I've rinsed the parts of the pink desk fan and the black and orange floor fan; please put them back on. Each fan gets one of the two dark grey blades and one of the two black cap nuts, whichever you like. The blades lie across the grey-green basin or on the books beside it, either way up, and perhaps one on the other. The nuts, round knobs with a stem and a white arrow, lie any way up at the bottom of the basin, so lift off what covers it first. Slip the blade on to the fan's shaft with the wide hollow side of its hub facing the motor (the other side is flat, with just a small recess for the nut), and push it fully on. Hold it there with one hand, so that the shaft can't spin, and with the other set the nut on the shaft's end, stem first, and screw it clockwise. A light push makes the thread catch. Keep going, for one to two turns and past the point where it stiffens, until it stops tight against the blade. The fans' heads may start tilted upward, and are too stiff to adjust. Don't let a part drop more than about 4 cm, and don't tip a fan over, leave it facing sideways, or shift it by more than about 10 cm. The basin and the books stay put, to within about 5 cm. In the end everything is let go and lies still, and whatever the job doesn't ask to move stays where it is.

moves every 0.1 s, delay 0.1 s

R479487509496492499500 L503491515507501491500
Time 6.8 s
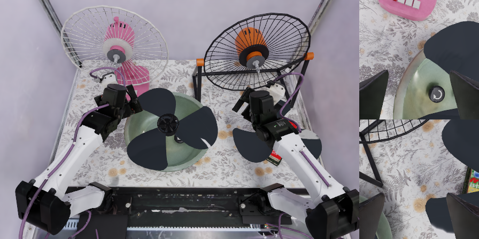C559 R564687375514552584588532466087 L447686377495558581595478522087

R459474517492484498500 L505482529513501482500
R440462523489478497500 L505468542522503474500
R431454523490474497500 L505457549528505469500
R431462512488473495500 L505445547533510470500
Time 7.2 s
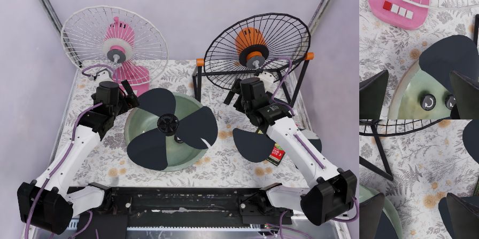C559 R552681381504559581592529475087 L446682384501551586591463520087

R433470505486472494500 L503434543537513471500
R430482497484470493500 L499425531541517476500
R428489490483469492500 L496419521544520480500
R428497481482468492500 L492418504545523488500
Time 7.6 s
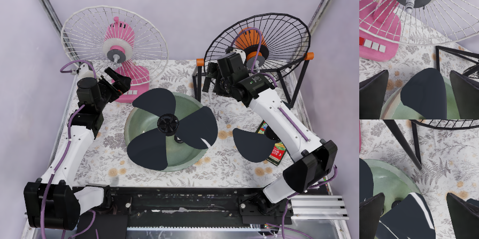C559 R529671387485568572597524498087 L441669395515522596578437502087

R429502474482467492500 L491418490546525494500
R434510465482467492500 L492427472545526503500
R437516459482467492500 L495437459544527511500
R446524453482468492500 L501454454537524516500
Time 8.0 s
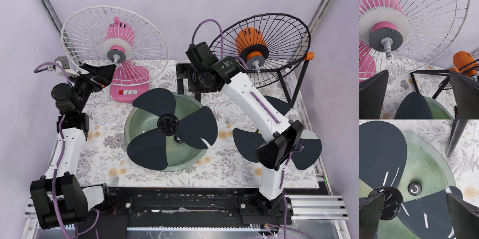C559 R505672382469579553595520524087 L433650395530483594570437466087

R454528450483470493500 L506468455530521519500
R473530456485477493500 L512480466520516515500
R486525465489483495500 L512489477513511510500
R495512480494490498500 L510496488507507505500
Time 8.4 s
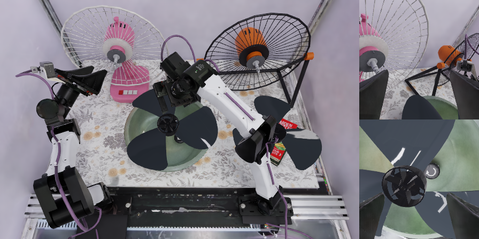C559 R490682370465589530587519545087 L432640384548464580569460440087

R499505489497494499500 L505501494503504502500
R499496495500497502500 L501502498
R499493497501497502500 L500503499
R500493498501498502500 L499503500
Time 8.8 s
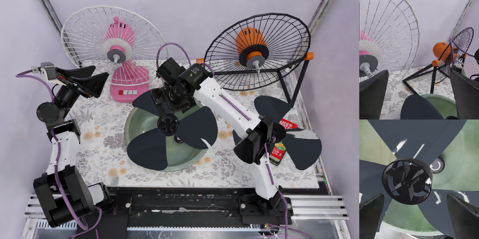C559 R490686366466591524586519548087 L434639382553462576568465435087

R499491499502498503500 L499502500
R499491499502498503500
R499491499502498502500
R499491499502499502500
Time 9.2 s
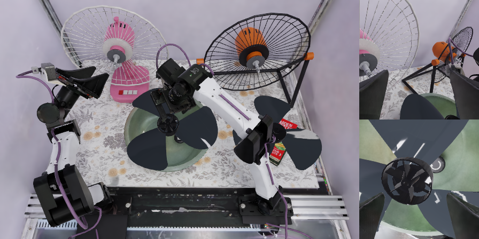C559 R490687366466591523585519550087 L434640382554462576567465435087

R500493500
R500494501
R500496501
hold
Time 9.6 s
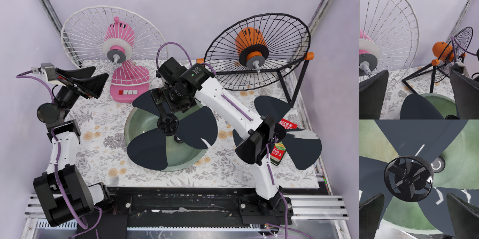C559 R490685366464590524584520550087 L434640382554462576567465435087

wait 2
R498503500
R497506499
R497507499
R497509497
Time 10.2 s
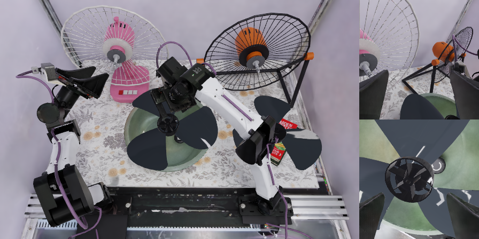C559 R489685366464590525584520551087 L434640382554462576567465435087

R496510496500500499500
R496508495
R497509495
R497509496501500499500
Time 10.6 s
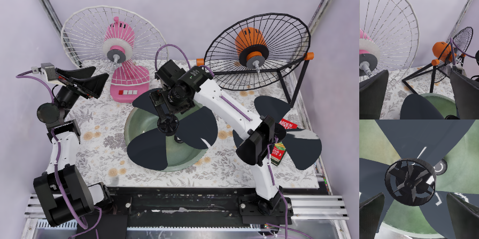C559 R488687365464590524583520551087 L434640382554462576567465435087

R498508497
R497508497
R497509496
R498509496
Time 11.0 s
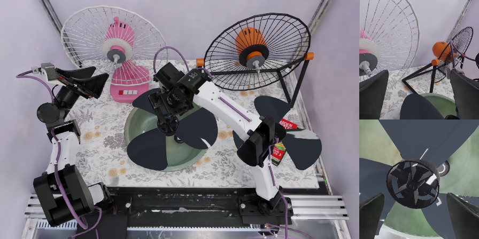C559 R487689364463590524583520553087 L434640382553463576567465435087

R499510497
R500510499
R501509500
R501510500
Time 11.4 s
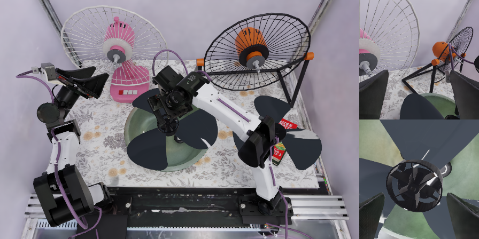C559 R487691364463590524582520553087 L434640382553463576567464435087

R500510500
R501510500
R501507500
R502506499
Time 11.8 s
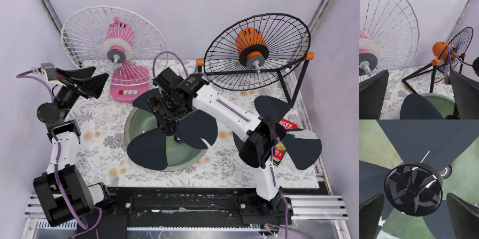C559 R486693364463590524582520553087 L434640382553463576567464435087

R502505499
R502505498
R502504498
R502504498
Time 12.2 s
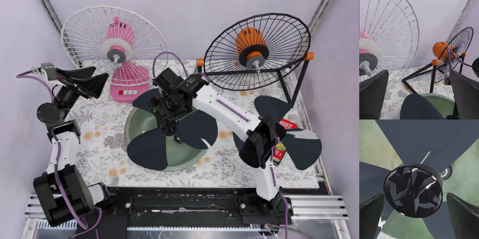C559 R486693364463590524582520553087 L434640382553462576567464435087

R502504498
R503503498
R502503498
R502502499
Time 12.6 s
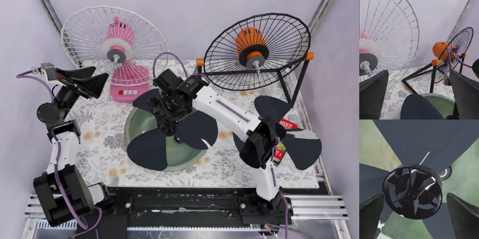C559 R486694364463590525583519553087 L434640382553462576567464435087

R502501499
R502501499
R501501499
R501501499
R501501499
R501501499
hold
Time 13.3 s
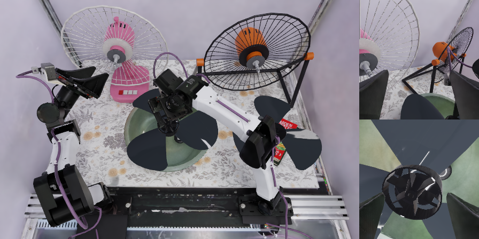C559 R487694364464590525583519552087 L434640382553462576567464435087

hold
R498501498
R495501496500500499500
R494501496
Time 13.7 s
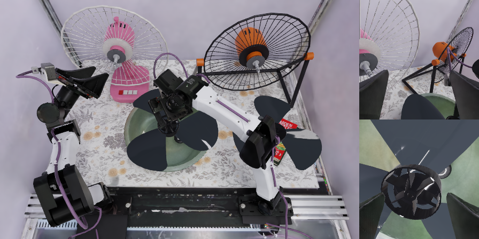C559 R487694363464590525584519552087 L434640382553462576567464435087

R492501495
R490501496500500499500
R491500498
R491502500
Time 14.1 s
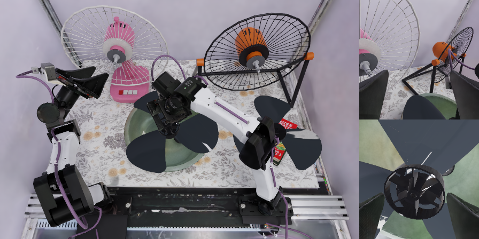C559 R486694361465591524583518552087 L434640382553462576567464435087

R493508502
R494512505501501497500
R494515505502501496500
R494515505501501496500
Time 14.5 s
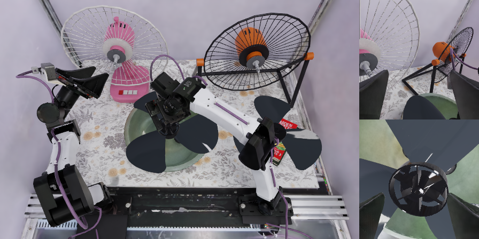C559 R485693360466591525583517552087 L434640382553462576567464435087

R500500500500500500500
R500500500500500500500
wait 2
R500498500
R500495500
R500494500
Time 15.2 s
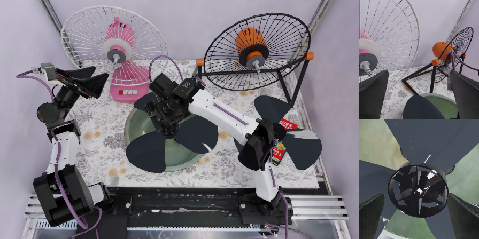C559 R485693360468591526584515552087 L434640382553462576567464435087

R500492501
R499490504500501502500
R500493506499503503500
R502497507497504503500
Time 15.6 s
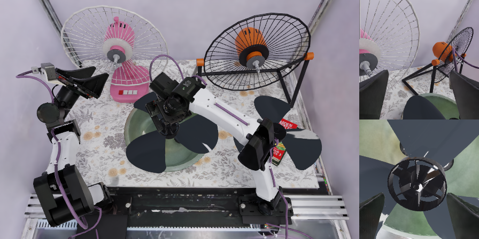C559 R486691359469591526584514552087 L434640382553462576567464435087

R501500506497503503500
R501502507498503503500
R500505506499502503500
R498505505
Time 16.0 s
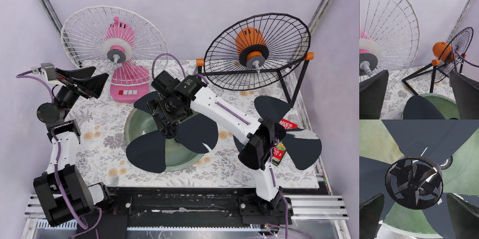C559 R487691359469592525586516549087 L434640382553462576567464435087

R498507505
R496504506501501504500
R496504507501501504500
R496503507501501504500
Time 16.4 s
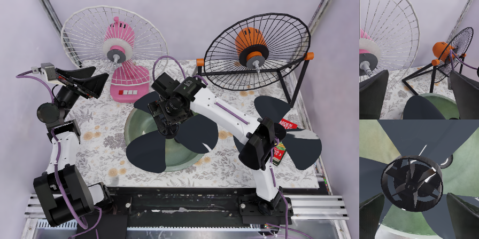C559 R488693359470592524586515549087 L434640382553462576567464435087

R496503507501501503500
R496503507501501503500
R496503507
R496503507
R496503507
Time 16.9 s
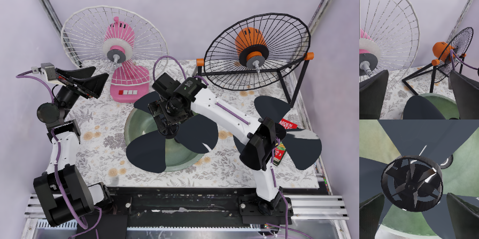C559 R488693359469592524586516549087 L434640382553462576567464435087

R496503506
R496503506
R496504506
R496501505
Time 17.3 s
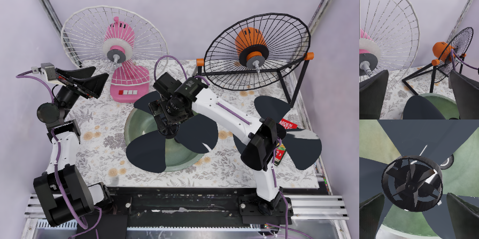C559 R488693359468591524586517548087 L434640382553462576567464435087

R497498504
R498496503
R498495503
R497493505500500500500
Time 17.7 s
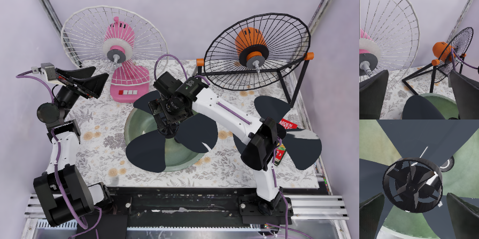C559 R487693360467591525586518548087 L434640382553462576567464435087

R498497504
R499502501
R500503499499499499500
R499506498
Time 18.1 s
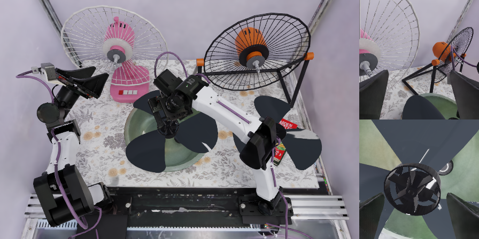C559 R487692362465590527586519547087 L434640382553462576567464435087

R500510497
R502511496
R502507496
R501501497
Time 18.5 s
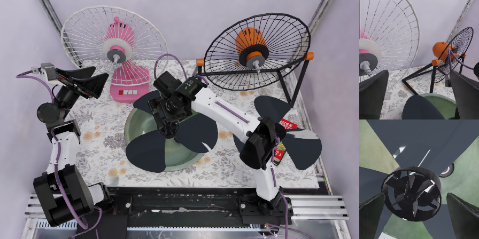C559 R486695362466590526586519547087 L434640382553462576567464435087

R501498497
R502498496
R502498496
R502498496
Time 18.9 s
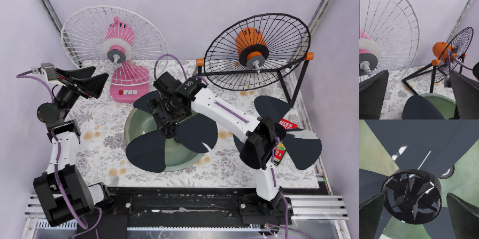C559 R486695363465590526586519547087 L434640382553462576567464435087

R503498496
R503498496
R502498496
R502498497
R501498498
R500497498
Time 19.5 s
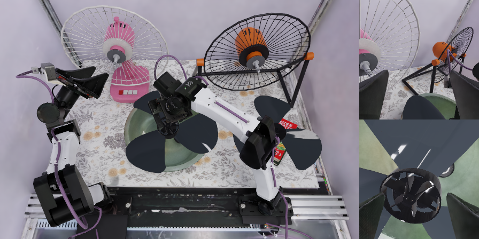C559 R487696362466591525586519547087 L434640382553462576567464435087

R500497499
R499497500
hold
hold
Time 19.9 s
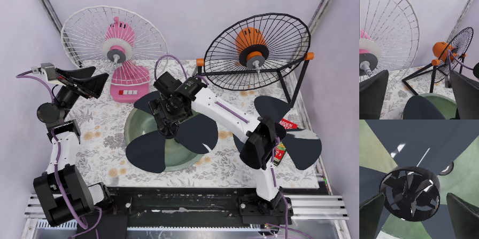C559 R487695362467591525586518547087 L434640382553462576567464435087

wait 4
R496500499
R494500497
R494500497
R493501495
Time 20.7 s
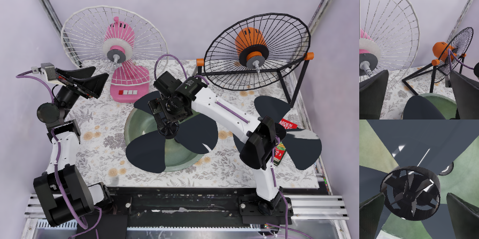C559 R487694362466591525586519548087 L434640382553462576567464435087

R492502494
R492502495
R493503496
R493504496
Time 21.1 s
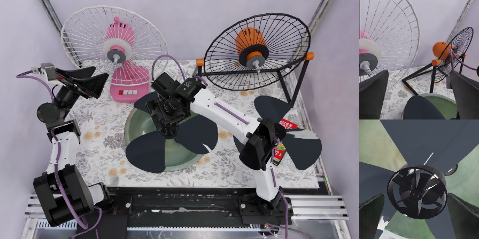C559 R485693360465590525585519550087 L434640382553462576567464435087

R495509497
R495511497
R497514498500502496500
R497516499501502494500
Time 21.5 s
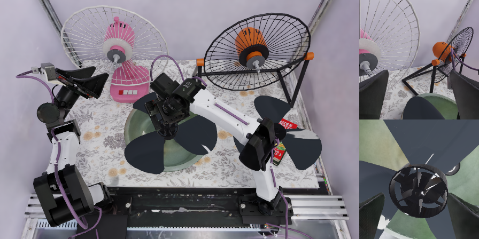C559 R484693359464590525584519550087 L434640382553462576567464435087

R497517499503502492500
R498516500504502490500
R500514500505503488500
R501511501505503487500
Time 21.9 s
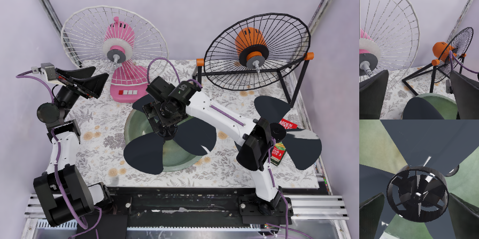C559 R483695359469591528585513551087 L434640382553462576567464435087

R503510501504503489500
R503509501503503492500
R504508500501503495500
R503508501501503496500
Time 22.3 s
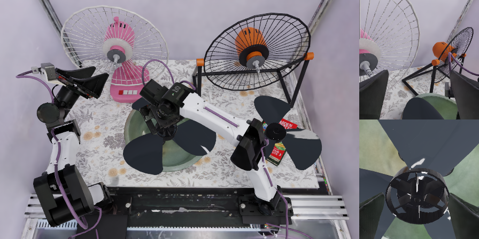C559 R482696359475592531585505552087 L434640382553462576567464435087

R503508501500503497500
R503508501500503497500
R503507501500503497500
R502507500500502497500
